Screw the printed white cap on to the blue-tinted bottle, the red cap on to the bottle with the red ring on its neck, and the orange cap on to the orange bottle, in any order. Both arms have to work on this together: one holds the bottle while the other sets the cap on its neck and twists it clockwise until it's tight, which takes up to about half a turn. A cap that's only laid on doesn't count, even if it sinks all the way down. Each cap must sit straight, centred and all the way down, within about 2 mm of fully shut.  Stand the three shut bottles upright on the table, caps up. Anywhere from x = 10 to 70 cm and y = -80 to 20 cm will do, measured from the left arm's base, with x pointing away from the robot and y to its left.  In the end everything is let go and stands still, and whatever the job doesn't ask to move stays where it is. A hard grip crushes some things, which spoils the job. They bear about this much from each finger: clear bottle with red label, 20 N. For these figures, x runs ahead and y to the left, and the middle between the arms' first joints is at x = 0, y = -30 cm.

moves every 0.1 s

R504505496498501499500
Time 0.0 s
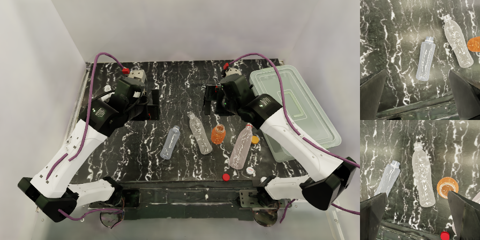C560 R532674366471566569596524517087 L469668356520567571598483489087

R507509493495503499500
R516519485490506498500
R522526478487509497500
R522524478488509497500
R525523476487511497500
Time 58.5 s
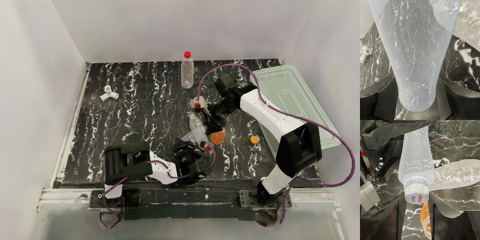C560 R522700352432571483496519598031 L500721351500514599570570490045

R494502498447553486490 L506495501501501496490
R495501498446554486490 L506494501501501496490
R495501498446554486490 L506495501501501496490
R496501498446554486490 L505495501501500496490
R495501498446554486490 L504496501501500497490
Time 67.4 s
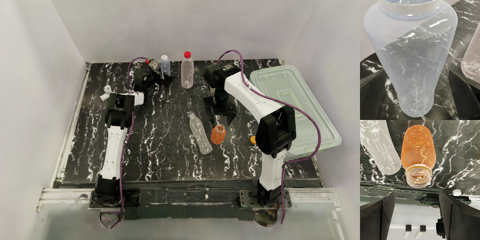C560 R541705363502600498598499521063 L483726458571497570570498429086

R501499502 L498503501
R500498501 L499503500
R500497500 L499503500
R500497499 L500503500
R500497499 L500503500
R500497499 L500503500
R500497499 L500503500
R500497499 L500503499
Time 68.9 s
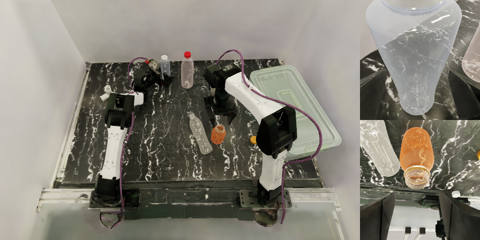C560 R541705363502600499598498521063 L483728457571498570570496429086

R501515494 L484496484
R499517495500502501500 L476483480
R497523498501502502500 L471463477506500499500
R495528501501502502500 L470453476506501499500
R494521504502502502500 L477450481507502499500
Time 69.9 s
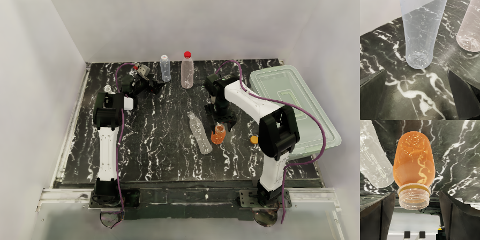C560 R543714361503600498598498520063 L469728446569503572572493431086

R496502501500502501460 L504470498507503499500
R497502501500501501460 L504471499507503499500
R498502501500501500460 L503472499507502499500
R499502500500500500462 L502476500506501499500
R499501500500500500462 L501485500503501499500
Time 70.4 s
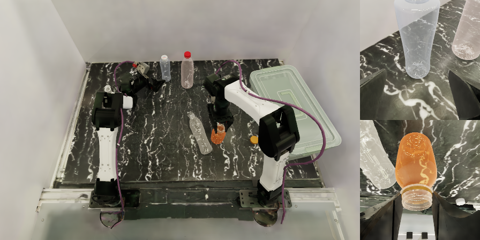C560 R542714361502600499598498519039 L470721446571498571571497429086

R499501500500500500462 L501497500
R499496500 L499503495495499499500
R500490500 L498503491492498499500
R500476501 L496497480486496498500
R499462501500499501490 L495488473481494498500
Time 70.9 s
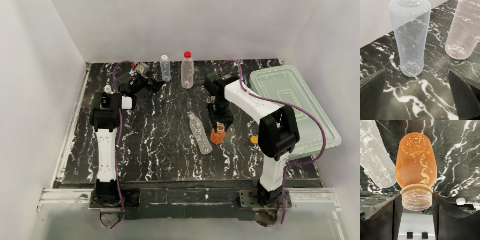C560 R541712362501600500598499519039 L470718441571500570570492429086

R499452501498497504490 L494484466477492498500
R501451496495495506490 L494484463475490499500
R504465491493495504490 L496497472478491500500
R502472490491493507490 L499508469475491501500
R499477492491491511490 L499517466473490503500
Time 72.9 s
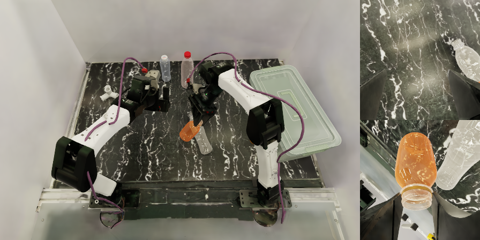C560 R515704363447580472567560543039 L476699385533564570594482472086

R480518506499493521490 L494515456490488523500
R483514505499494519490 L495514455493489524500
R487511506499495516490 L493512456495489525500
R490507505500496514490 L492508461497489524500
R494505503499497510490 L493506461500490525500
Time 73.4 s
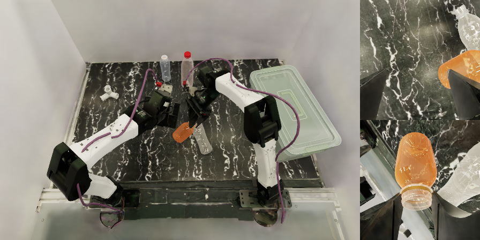C560 R510709364437571469555570546039 L481701367514572567597502477086

R497503502499498508490 L494505462503490526500
R499501502499499506490 L494503467505491524500
R500501502498499505490 L496502466508492525500
R500501501498499504490 L496504467510492526500
R501501501498499504490 L494505474510493525500
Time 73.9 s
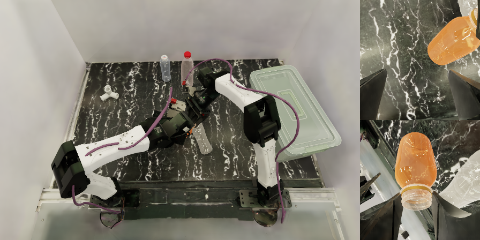C560 R509710364435569468552571547039 L486701351499569572595523479086

R501501501498499503490 L498508473512495526500
R502500501 L499508474515495526500
L498505481515496523500
R500498500 L504509482518499524500
R500498499 L505510485521500524500
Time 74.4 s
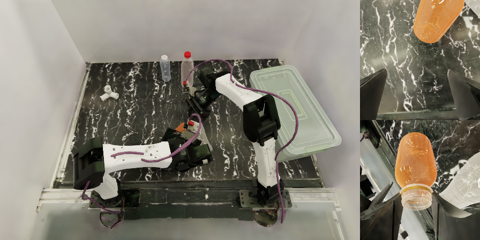C560 R509710365433566467549573547039 L492707339488559580589542482086

R500498499 L511513494525503524500
L513516499525506523500
L507510506522505519500
L504504515520504515500
L504502518518505513500
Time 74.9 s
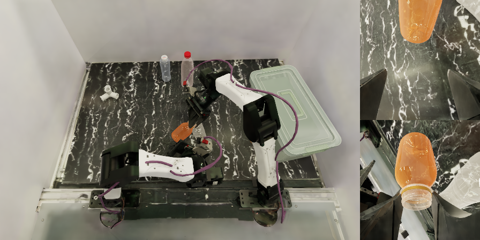C560 R509710364433566467550573546039 L497714336484543589581558486086

L505503518516505513500
L501505516514505515500
R499499501 L499506515512504516500
R499499501 L495504512510503515500
L494503513510503515500
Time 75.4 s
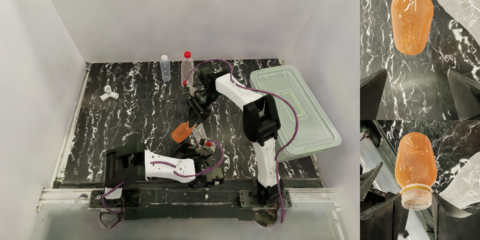C560 R509710364433566467550573547039 L501716340488534593580559489086

L493503513509502515500
L493504514509502515500
L493503514508502514500
L492503511508501514500
L492501508507501513500
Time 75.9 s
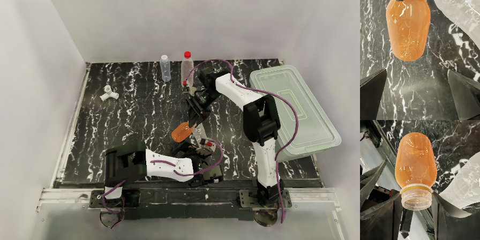C560 R509710364433566467549573547039 L501717343489531594578561488086

L493498506507500512500
L492499506506500513500
L490499505506500513500
L490499505506500513500
L491499504505500512500
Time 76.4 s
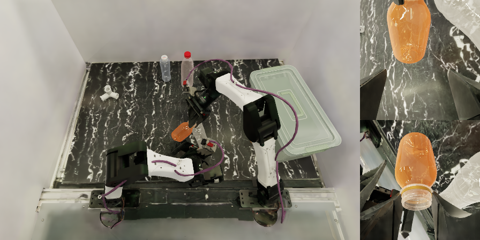C560 R509710364433566467550573546039 L501717344489528595576564490086

L492499503504500509500
L494498502503500506500
L496498501502500503500
L497499500
L498501500
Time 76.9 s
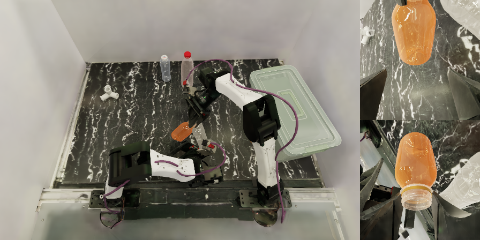C560 R509710364433566467550573546039 L500716344487524596571570492086

hold
hold
hold
hold
L498503510499499499500
L495505520
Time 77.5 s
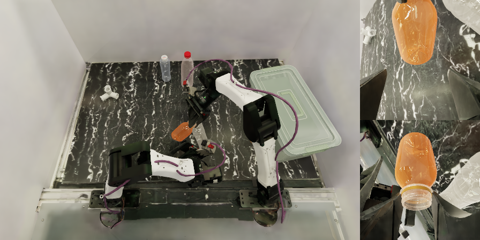C560 R509710364433566467550573546039 L498718345486524596569572492086

L494507532498499498493
L499505538498500495493
L509500537499502492493
L516498533499503490500
L520496521500505490500
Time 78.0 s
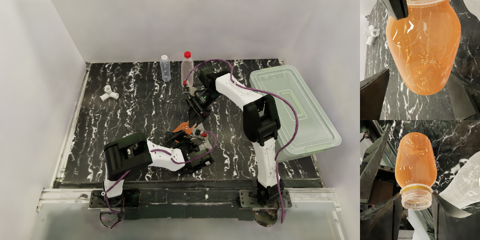C560 R509710364433567467550573546039 L491722358480524595566575495078

L520495512500505491500
L517496504500505492500
L515496502499504493500
L513497501499503493460
L512497500499503493460
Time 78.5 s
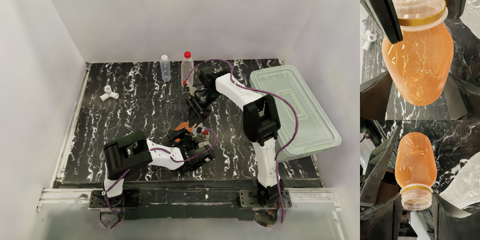C560 R509709364433566467549574546039 L494722360483525595567574493062

L511497501499503493460
R502502500 L509495501500502494460
R501502500 L508495501501501494460
L506494500501501495460
R500501500501500501520 L505494500501500496490
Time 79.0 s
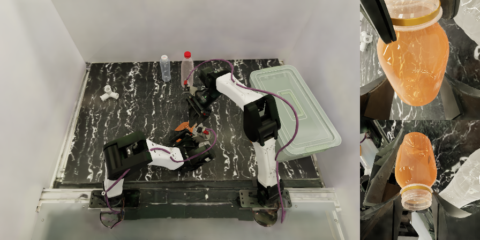C560 R510709364433567467551574545039 L495722360485527595568572490056

R500501501501500501520 L504494500501500496490
R500501501502499501519 L504494501502500496490
L501498500
L499502500
L497502500
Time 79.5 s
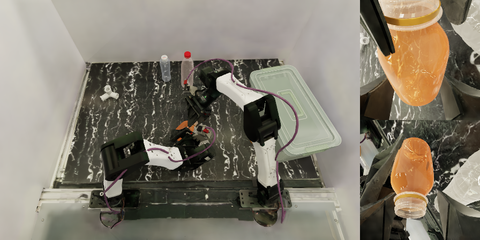C560 R510709365433566467550574546058 L496720360487527595572569491056

L497502500
R504498501 L497502500
R508494503 L497502500
R517486509 L497502500
R526477514 L497502500
R534473523503501500500 L497502500500499503490
R539476524503501500500 L496504499499499504490
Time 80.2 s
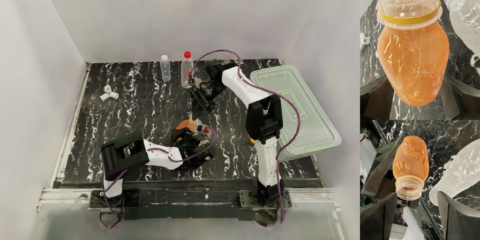C560 R516702372431567473548571552058 L497720361486525596573568493056

R536484518501500500500 L497505499498500504490
R537489514503498500500 L498505499498500503490
R538492512507497500500 L498504499498500503490
R536494510508497500500 L499503499
R539496509511495497500
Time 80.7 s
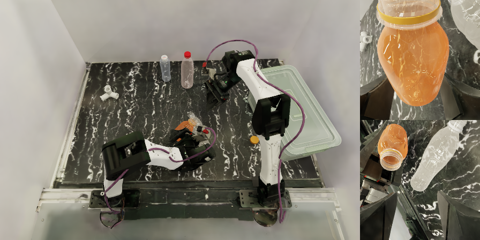C560 R530700380431569480547565560058 L495721360485526595571570492056

R542495507515493495500 L502500500
R531493503512493496500 L503499501
R533494498512490493500 L503498501
R535498493511488490500 L502499500
R540505487511484487500
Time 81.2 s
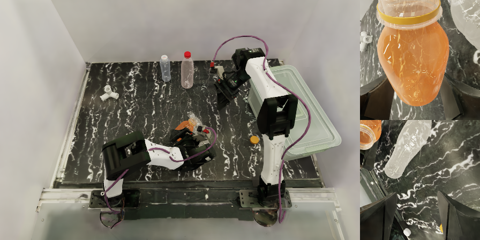C560 R541701383437576485544551574058 L496721360485526595571570492056

R544509484510482485500
R545512481509481484505
R542514481509480484505
R539515480511479485505
R536515483513479486500
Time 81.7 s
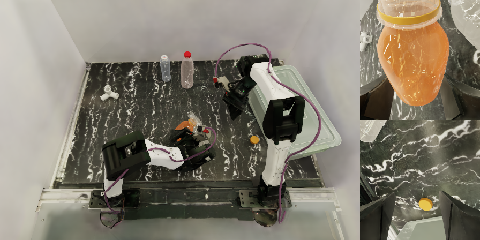C560 R555708377455587482533535588062 L496721360485526595571570492056

R533514486516479487500
R532514488517479487500
R530516488516479487500
R528517488515479487500
R525517488514478486500
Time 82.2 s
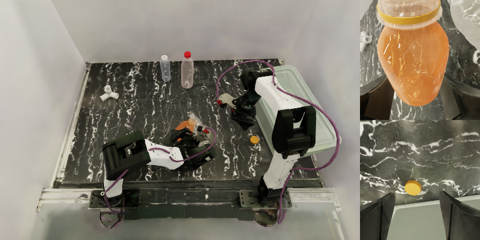C560 R567715367475596488510515598063 L496721360485526595571570492056

R525517487513478486500
R522516486512478486500
R518514487510480486500
R513510491508484489500
R512509496506487491500
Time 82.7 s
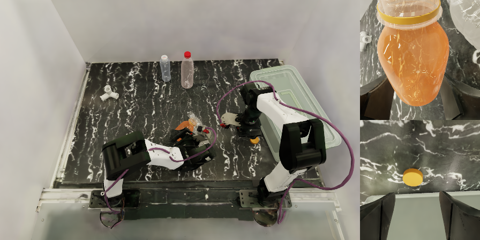C560 R575722360491599495487503599063 L496721360485526595571570492056

R512508498505491493500
R511508497503493494500
R509506496502495495500
R508504496501496496500
R508504497501497497500
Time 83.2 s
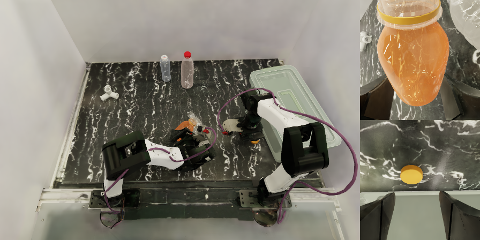C560 R578725359497600499478500598063 L496721360485526595571570492056

R509505497
R509506497
R507504497
R506502497
R505500497
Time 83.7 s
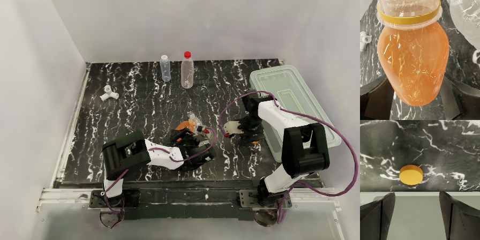C560 R579726359498600500475499597063 L496721360485526595571570492056

R504500497
R503500496
R502500496
R501500496
R501500496
R501500497
R501500497
R500500497
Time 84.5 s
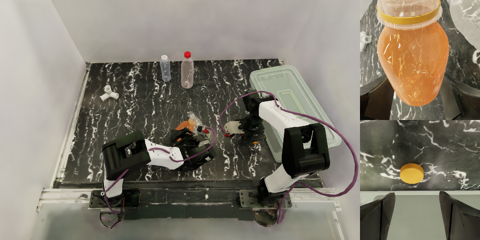C560 R580726359498600500476500597063 L496721360485526595571570492056

R500500498
hold
hold
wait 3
R501503500
R502507499
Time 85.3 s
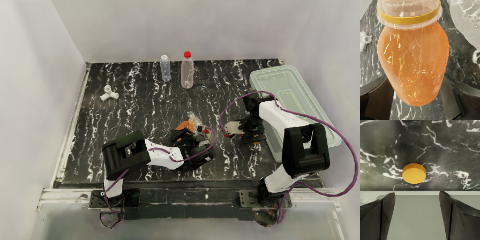C560 R580726358498600499477501597063 L496721360485526595571570492056

R504512498500500499500
R505517498
R506521502
R506524505
R505526508
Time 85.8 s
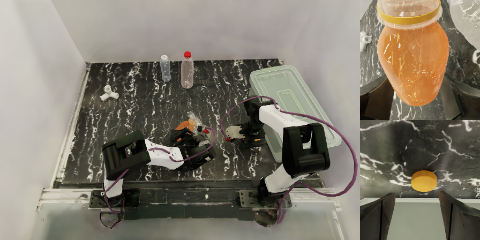C560 R582732355499600497479503598063 L496721360485526595571570492056

R504529510502498500500
R502522510502497500500
R501515510503497500500
R500507509503497500500
R500505508503498500500
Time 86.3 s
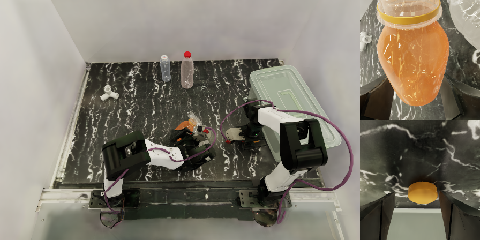C560 R583737356499600497479503598063 L496721360485526595571570492056

R500505506
R500505506
R500504504
R500503503
R500503501499499500460
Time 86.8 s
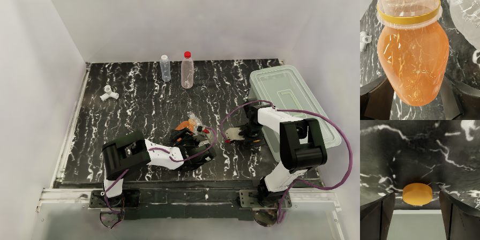C560 R583738357499600500477500597058 L496721360485526595571570492056

R500502500499500500460
R500501499499500500460
R500501498499500500462
R500501498499500500462
R500501498499500500462
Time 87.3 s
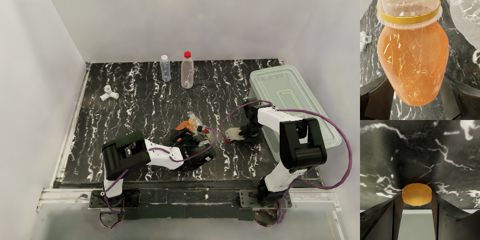C560 R583738358500600500477500597039 L496721360485526595571570492056

R498496497
R497491497
R492479497498500501490
R487466497498500502490
R479450501497498507490
R470438506498497512490
R461432508496495518490
